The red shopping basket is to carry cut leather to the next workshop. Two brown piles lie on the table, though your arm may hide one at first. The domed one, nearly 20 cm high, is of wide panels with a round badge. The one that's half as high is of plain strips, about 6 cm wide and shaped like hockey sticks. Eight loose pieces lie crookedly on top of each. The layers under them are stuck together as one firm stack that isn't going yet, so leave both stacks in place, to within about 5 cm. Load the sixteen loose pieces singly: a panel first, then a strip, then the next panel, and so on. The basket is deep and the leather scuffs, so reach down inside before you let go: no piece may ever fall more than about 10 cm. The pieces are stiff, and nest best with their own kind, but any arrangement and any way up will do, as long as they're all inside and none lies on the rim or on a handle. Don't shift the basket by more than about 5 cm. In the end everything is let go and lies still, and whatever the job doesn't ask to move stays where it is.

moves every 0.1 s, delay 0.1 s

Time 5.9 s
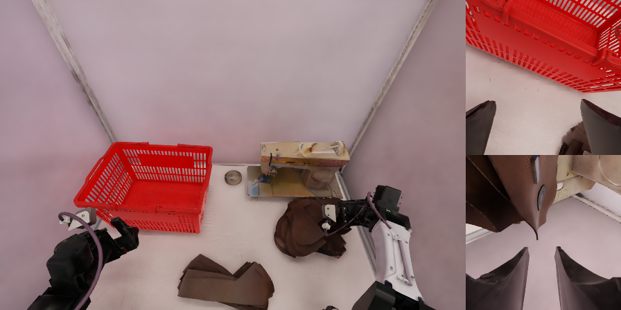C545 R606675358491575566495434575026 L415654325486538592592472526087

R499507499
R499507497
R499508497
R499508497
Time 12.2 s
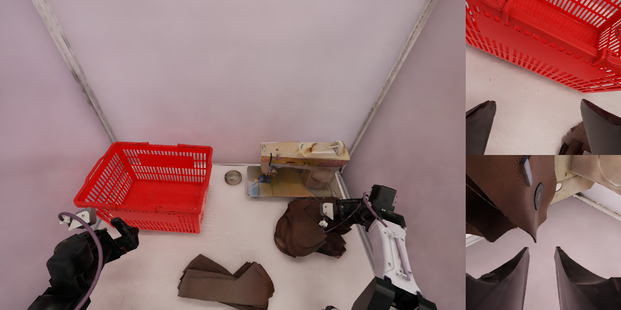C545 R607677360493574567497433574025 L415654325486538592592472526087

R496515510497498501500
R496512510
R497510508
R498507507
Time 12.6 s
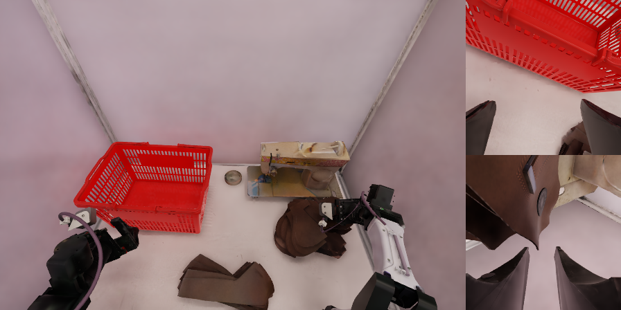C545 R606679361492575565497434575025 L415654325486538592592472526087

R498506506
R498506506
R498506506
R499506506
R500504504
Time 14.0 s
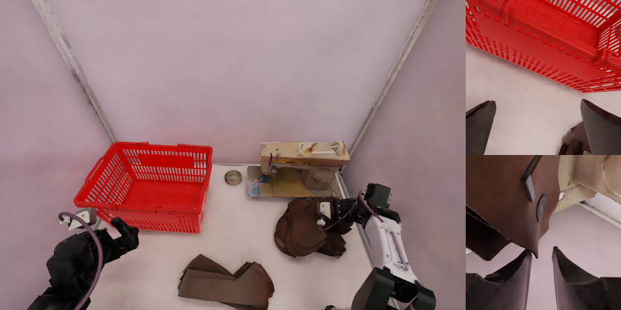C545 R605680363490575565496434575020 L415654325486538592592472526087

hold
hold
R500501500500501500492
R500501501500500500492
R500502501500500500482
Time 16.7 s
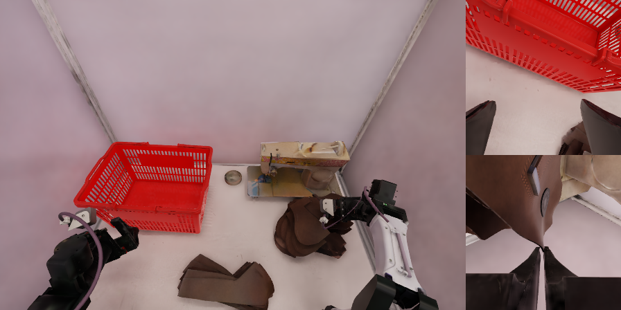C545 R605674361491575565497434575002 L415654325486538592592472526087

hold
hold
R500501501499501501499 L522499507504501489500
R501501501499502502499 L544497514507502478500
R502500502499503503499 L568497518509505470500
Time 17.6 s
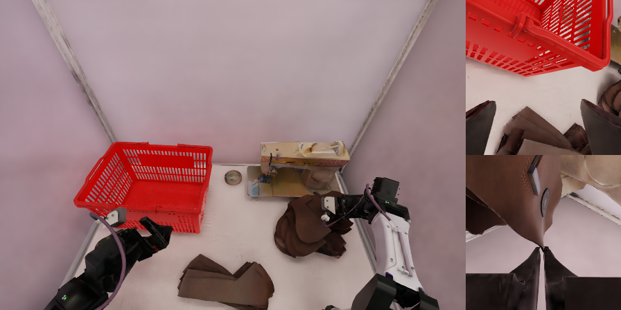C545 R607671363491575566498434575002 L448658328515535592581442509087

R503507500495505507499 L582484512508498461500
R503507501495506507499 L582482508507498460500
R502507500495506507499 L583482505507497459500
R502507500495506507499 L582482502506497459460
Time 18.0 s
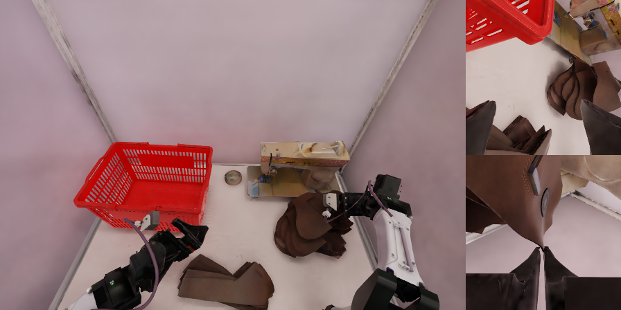C545 R608671363491576565502435576002 L477661329530528591561421504087

R502507500495505507499 L580480499506497459460
R502507499495505506499 L577478497505497459467
R502507498495505506499 L575478495504497460495
R501507497495505507499 L574477493504498459500
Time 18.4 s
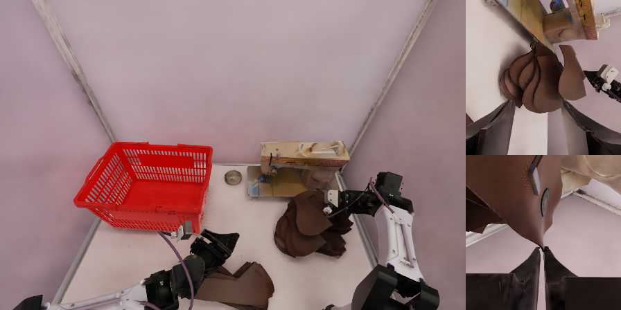C545 R608670364490577564506437577002 L500665326538520590541409502045

R501506496495505507499 L575471492504498457500
R501507495495505507499 L576468491504498456500
R500507495494504507499 L575469490504499456500
R499507493494504507499 L573473490503500457500
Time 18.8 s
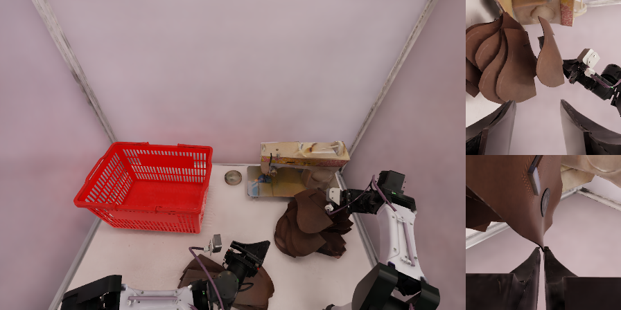C545 R609670363489577562510439578002 L529668321544505589510400501044

R499507493494504507499 L569479490503500458500
R499507490494504507499 L566484493502501461500
R498507489493504507499 L565488495502502464500
R499506489494504507499 L556489506502503471500
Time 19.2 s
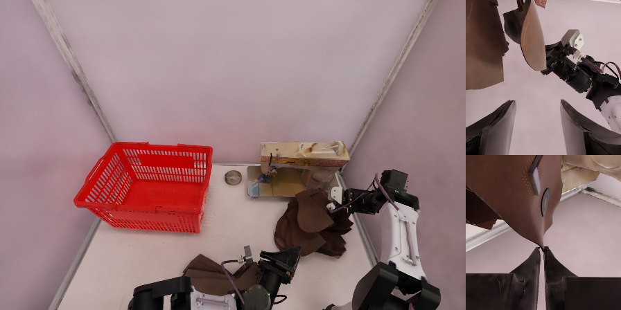C545 R610669361488579560514441580001 L553670319545489589478402499044

R498506490494503507499 L548489516502503477500
R498507492495503506499 L530484521501501485500
R498507494495503505499 L517479523501501490500
R498508496496502505499 L506482519501501495500
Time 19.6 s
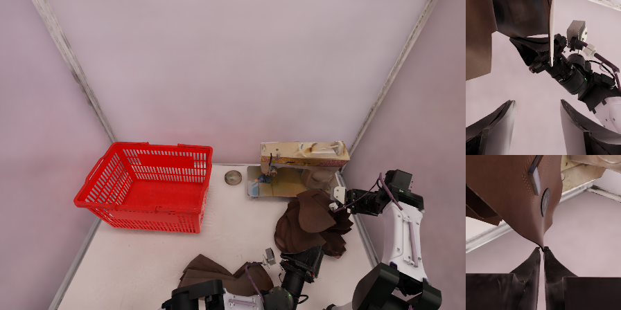C545 R610668359487580559516443580001 L565670321543481588461408499044

R498508497496502504499 L505488512
R499508498497502504499 L506494505
R498508498497502504499 L507494501
R498508499497502504499 L507494500
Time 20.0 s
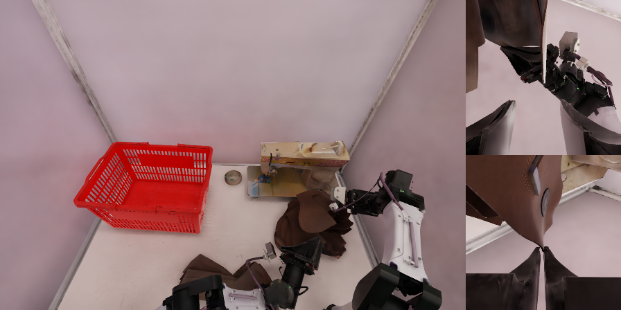C545 R610669359487580558517444581001 L564668325541480589459409498044

R499507499497502503499 L507494501
R499505499498501502499 L506494501
L504496501
L501499502
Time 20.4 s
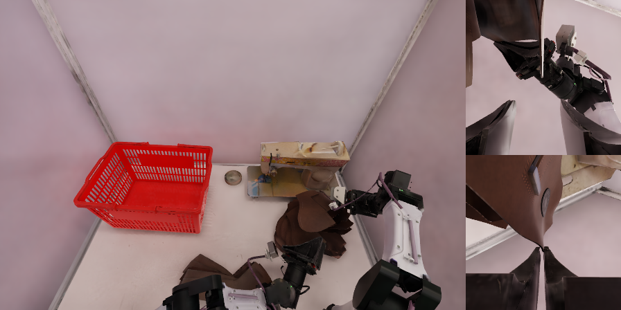C545 R609671358485581556520447582001 L566666325543479588458409499044

L500500502
L499500502
hold
hold
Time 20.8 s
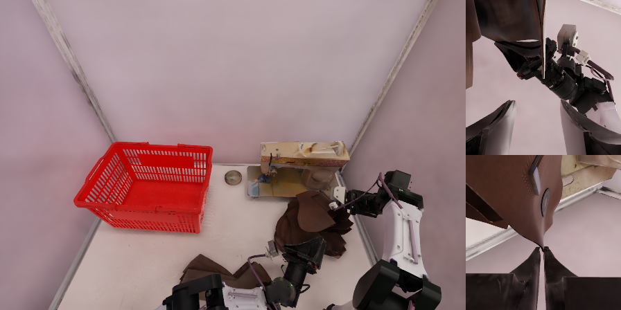C545 R609671358485581556520447582001 L566666325544479588459409499044

hold
L505494513
L511489527
L514488535499500501500
L515495536498500503500
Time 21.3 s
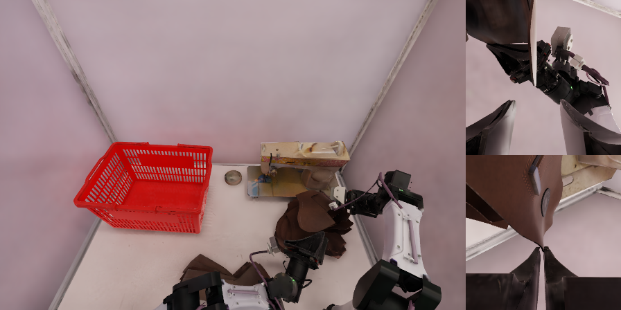C545 R609671358485581556520447582001 L568660331542477588455411498044

L514506525498501506500
L515511515498502506500
L512515505498503506500
L509514501498502505500
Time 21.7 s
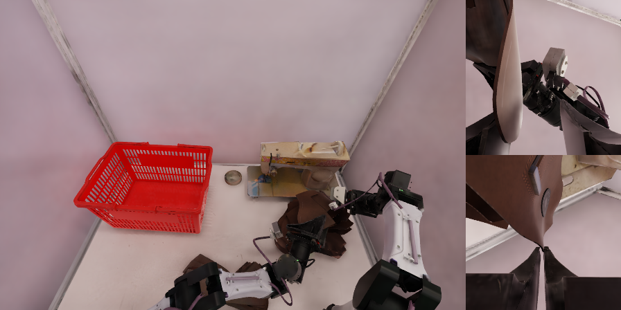C545 R609671358485581556520447582001 L570658339542479588457410498044

L505511500499501503500
L503508500
L502506500
L501506500500500501490
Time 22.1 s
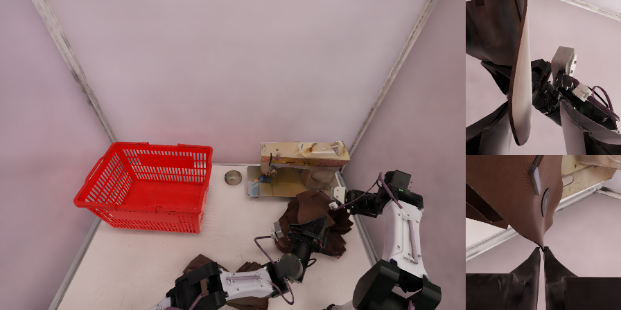C545 R609671358485581556520447582001 L572660339543480588459409500044

L501505500500500501490
L501504500500500501492
hold
hold
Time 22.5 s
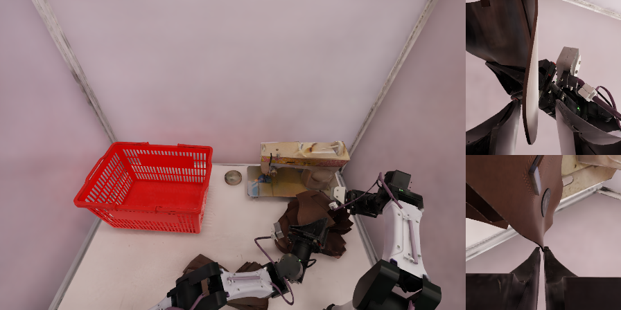C545 R609671358485581556520447582001 L572662339543481588460408500034

hold
L500499499500500500465
L500499499500500500465
L500499499500500500478
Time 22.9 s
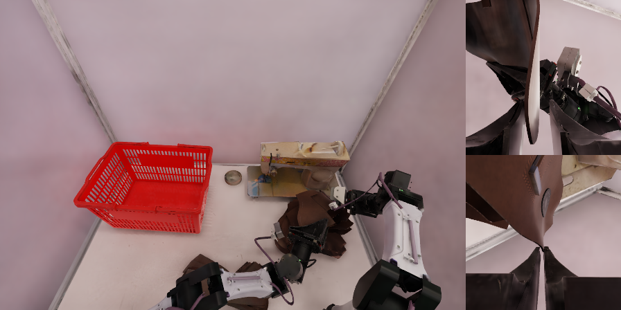C545 R609671358485581556520447582001 L572662339543481588460408500002

hold
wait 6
R500499500500500500519
R500499500500500500519
R500499500500500500516
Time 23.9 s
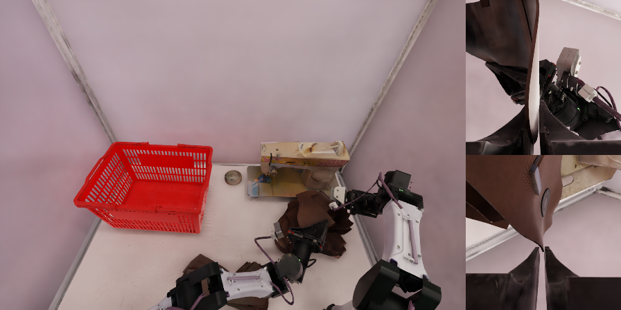C545 R609670358485581557520446582010 L572662339543481588460408500002

L499498499
R501504500 L499497499
R501504500 L499497499
R501504500 L499496500
R501494487497501502500 L498495500
R501484475495501503500 L497494500501500497498
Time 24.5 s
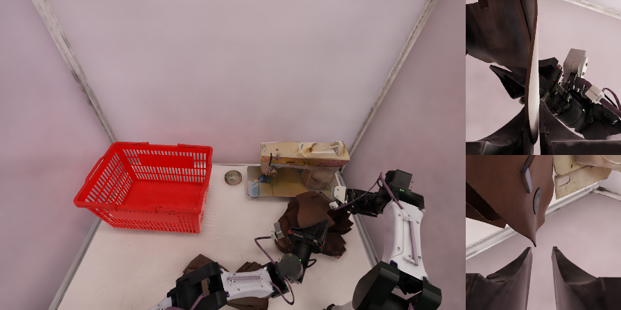C545 R609669358485581557520446582019 L572663339544482588461408500002

R501472470497506505500 L478480501502496493498
R498465469500510506500 L459466502502493489498
R492472474501513508500 L443445503504489488498
R489479479502515510500 L434414504506487485498
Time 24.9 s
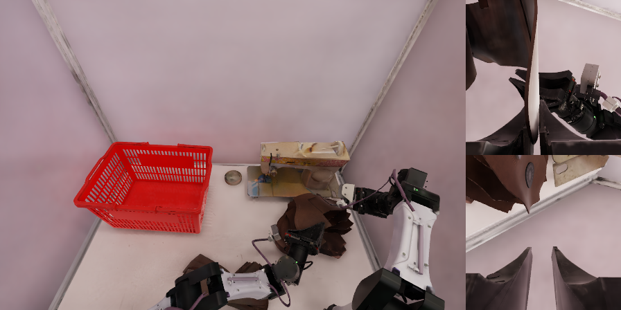C545 R611660353487580559524445580019 L569665338543482589461408500002

R490490485501516512500 L438395508509485485498
R493498489501516512500 L443395510510486487498
R494502492501517513500 L452410515510485494498
R494504494501517513500 L459426519508484500498
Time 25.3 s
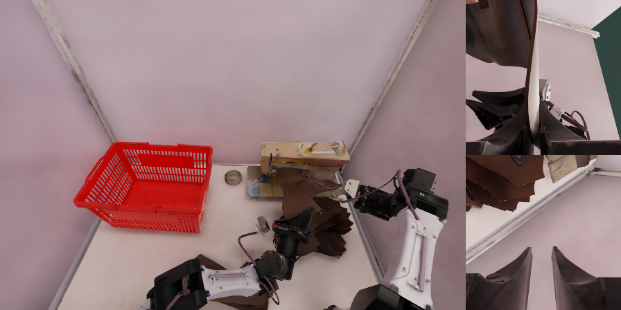C545 R608654349489577563538445574019 L554640339531471591452413489002

R494505496502521516500 L460433531505478511498
R494506499504524518500 L458430541502473518498
R494507500505526519500 L454431548498470525498
R494507501505526519500 L451435551495469528498
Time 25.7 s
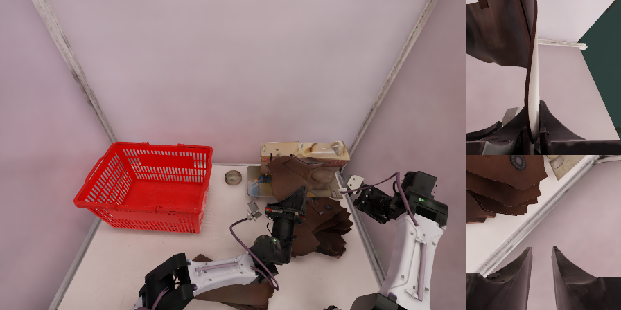C545 R607655346492574567560450562019 L544622350513468594465410474002

R493506503506526519500 L452451551492471533498
R494507504506526519500 L455466550490472537498
R495509504506526519500 L458483548487475541498
R497508504506527519500 L458491547485477543498
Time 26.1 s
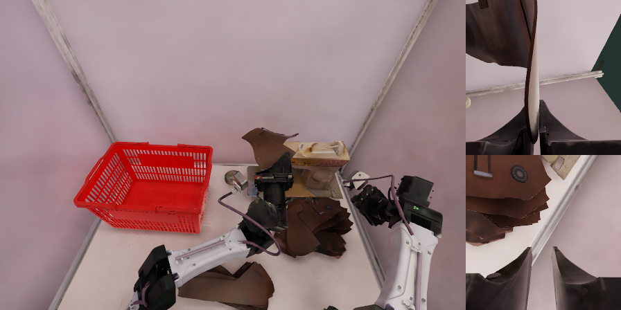C545 R604656346494570571578459547019 L533607363497473596492404473002

R498508504507528519506 L461504544483480544498
R498508504507529519506 L463515543481483546498
R499509504507530520505 L465527540479486547498
R500508505507531520500 L467535539478488548498
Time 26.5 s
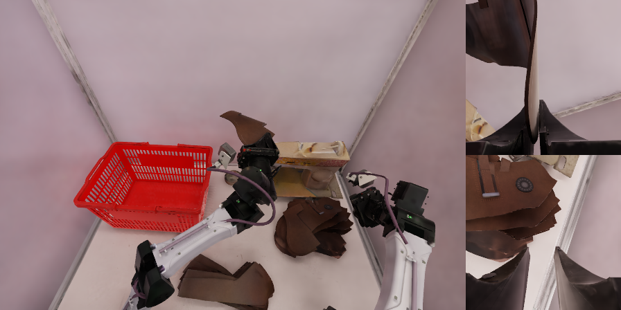C545 R601658345499565576594475523024 L518601377485481597533407487002

R501509505508531520500 L467540535478492549498
R501510504508531520500 L466540532478495549498
R503507504506524514500 L478534522483498538498
R506503506505517508500 L487521512489500525498
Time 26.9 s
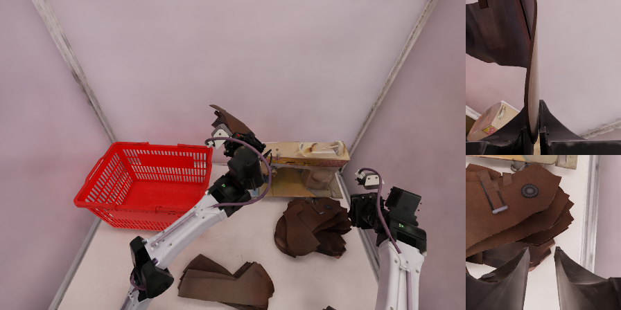C545 R598661344506562578600493498025 L507609387482492598568427506002

R508501507504511503500 L497512503494501513498
R507502506502507501500 L500506501496501507498
R506504504501506500500 L500504500497501505498
R506504504501505499500 L499502500498501503498
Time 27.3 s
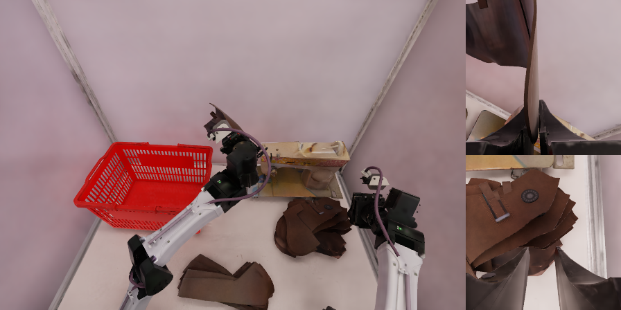C545 R599660345508560579600496492025 L507611388483494598574434509002

R506504503501504499500 L500503501
R504503502 L500503501
R503500501
R501499501
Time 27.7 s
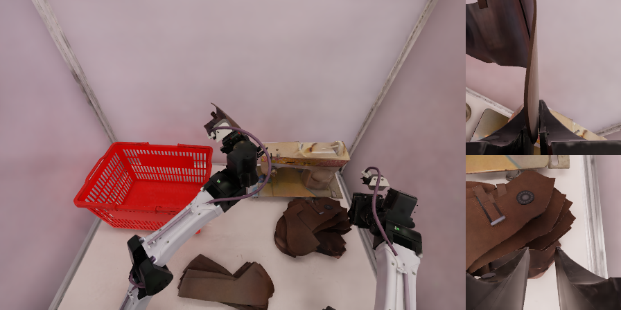C545 R600661346512560579599496489025 L507612387485495599576436509002

hold
hold
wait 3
R497503499501506505500 L485505504495499511498
R496506498503513511500 L471510506490499522498
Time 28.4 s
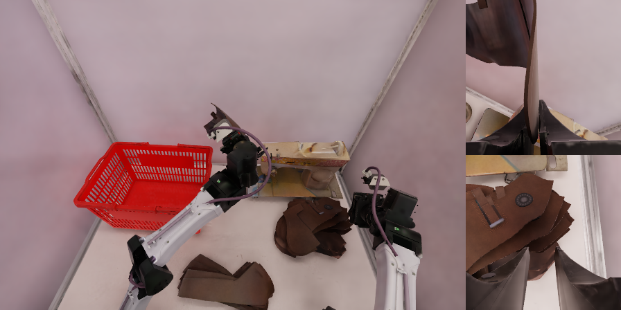C545 R600661346512559580599496488025 L507612387485496599577436509002

R495508498505519515500 L457516503483499532498
R496506499507522518500 L448516496479500536498
R498504501509524519500 L444513483476502536498
R499504502510525519500 L441506471475504534498
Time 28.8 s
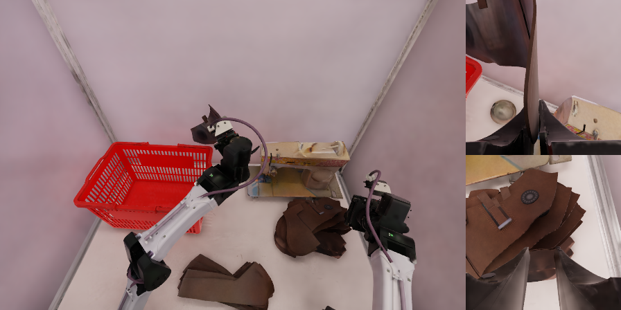C545 R598664345516559579596509474025 L497623392483508598591464519002

R499504502510526519500 L437504462474506530498
R499504502510526519500 L433508458472506527498
R500504503511526519500 L431520458469506523498
R502505502511526519500 L432535459465506522498
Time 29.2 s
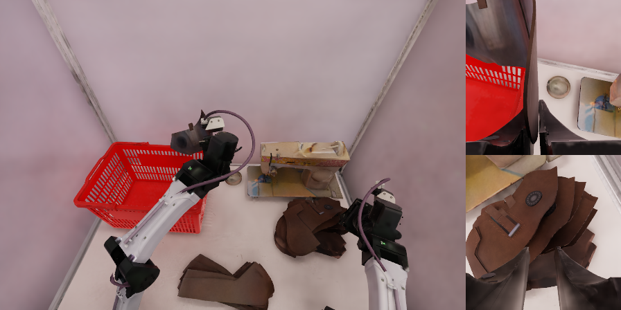C545 R595667345523556579585528455025 L481627385484528595598497518002

R503505503511525519500 L437551461462506520498
R503504503510524518500 L441560463459506519498
R504504505510523517500 L444565466459507517498
R504505505510522517500 L445562470460507515498
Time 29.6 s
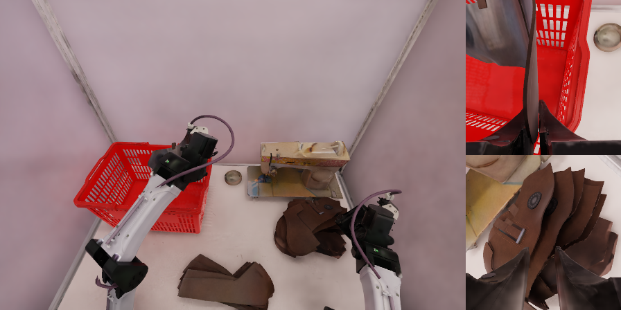C545 R594670345530555578567546442025 L462641377480556580597520510002

R505506506510521515500 L449567479460507514498
R506506507510520514500 L452567487462508514498
R507506510508517511500 L461573500465508514498
R508506512507514509500 L467579508467509514498
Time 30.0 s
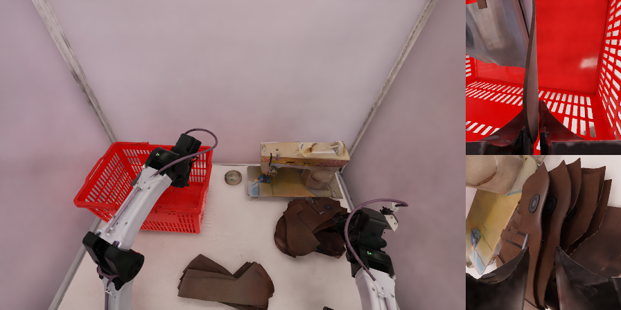C545 R593674346536554576546560435025 L444662374474580554594535494002

R510506514505511506500 L475573511472510513498
R510509514503507504500 L480562512477510512498
R510509514501505502500 L485547511483510511498
R510509514501503500500 L489536512488509509498
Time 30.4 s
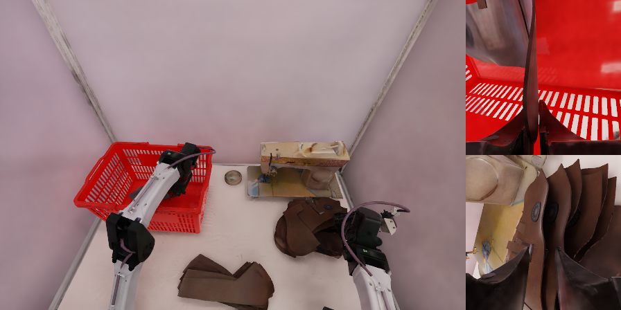C545 R595676349538553576538565435025 L438685379468589532588540475002

R510508512500503500500 L491525509492507507498
R510508509 L493518508495505506498
R508506506 L494509505498502505498
R507504503 L495502505500501504498
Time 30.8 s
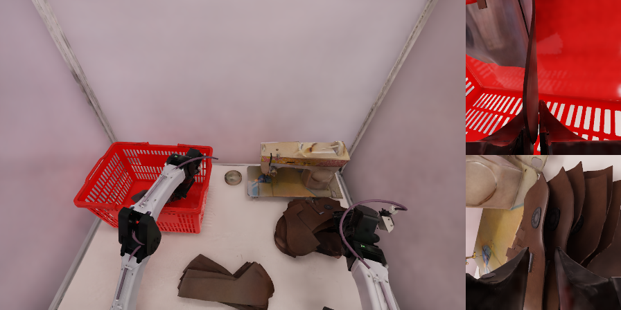C545 R596678352538553576538566435025 L437693380466590527584542466002

R506503502 L495499503501500503498
R506504501 L495498503501500503498
R505504501 L495498502501499503498
R505504501 L495499502501499503498
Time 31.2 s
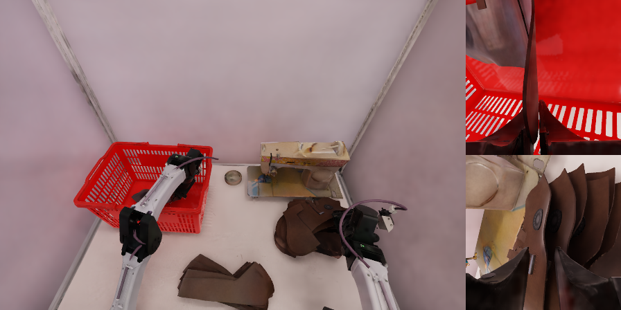C545 R596678353539552576538566435025 L437693381466590527584542465002

R505504500 L495499502501499503498
R505502500 L495499501501499503498
R504500499 L496499501
R503500499 L497499500
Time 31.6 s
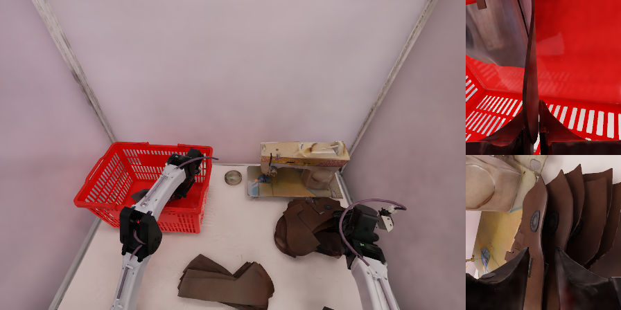C545 R597679353539553575537565434025 L437693381465590527583543465002

hold
hold
hold
hold
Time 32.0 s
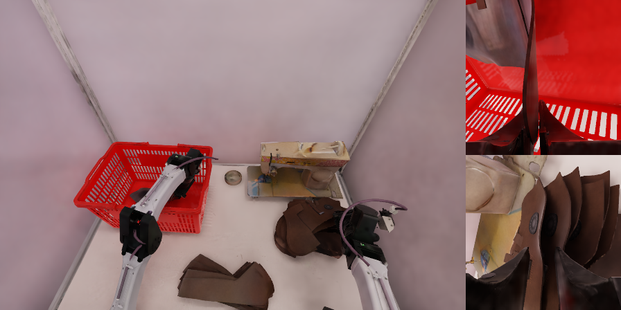C545 R597679353540553575537565434025 L436693382464589528583544466002

hold
hold
L500501499499500500518
L500501499499500500518
L500500499499500500516
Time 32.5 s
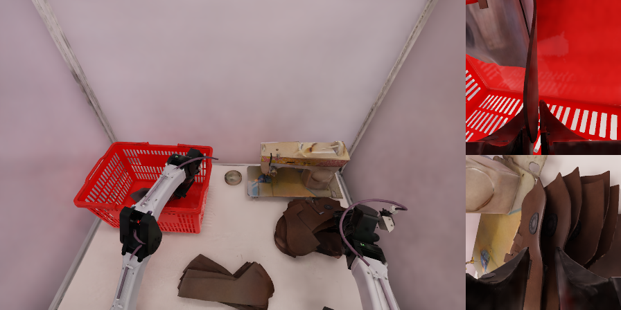C545 R597679353540553575537565434025 L436693382464589528583545466010

hold
hold
hold
hold
L506487494501499499500
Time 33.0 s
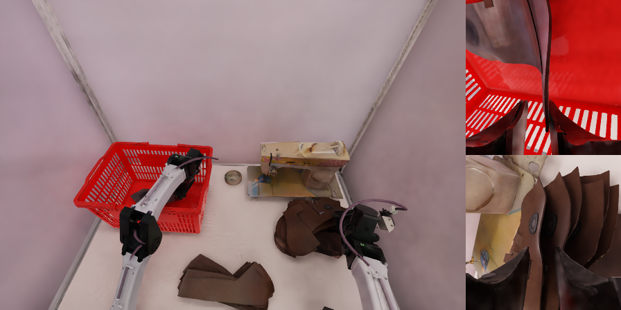C545 R597679353540553575537565434025 L436693382464589528583545466019

L512473489502499498500
L514464488505500497500
L513460487506501496500
L512458483506504495500
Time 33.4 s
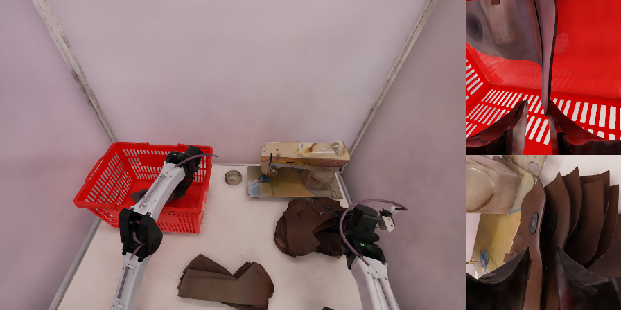C545 R597679353540553575537565434025 L437689381464589529583545467019

L509447481508506494500
L511429475511511491500
L515417470512516490500
L525413461512523490500
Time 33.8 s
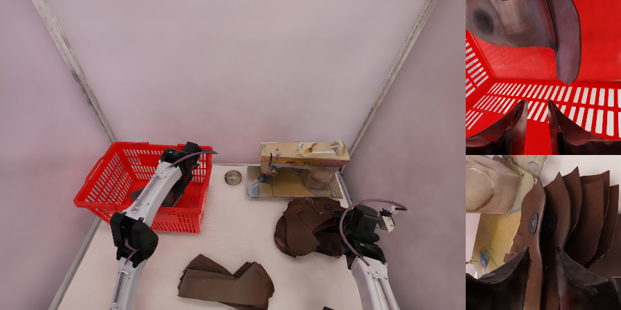C545 R597679353540553575537565434025 L438673376470588537583544466019

L534414454512529490500
L543427442509533491540
L547438432506535492540
L551464424500536494540
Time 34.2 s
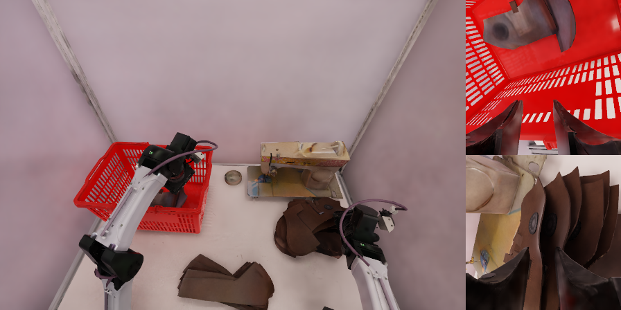C545 R597679353540553575537565434025 L446651364486584553577543453043

L554485421497535496527
L555512420492535498523
L555526423491534499511
L555537429491532498500
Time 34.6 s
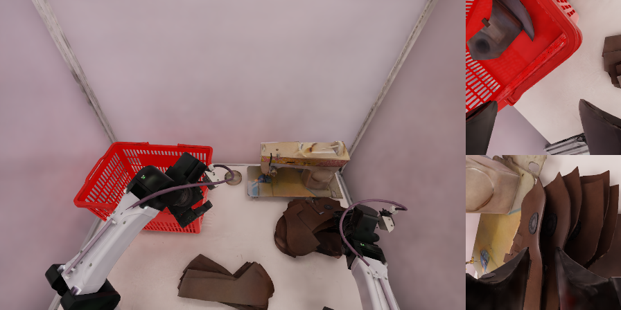C545 R597679353540553575537565434025 L461647340504586550556540427084

L555541434492531496500
L555545437492530494500
L555547438492530493500
L555550440493529492500
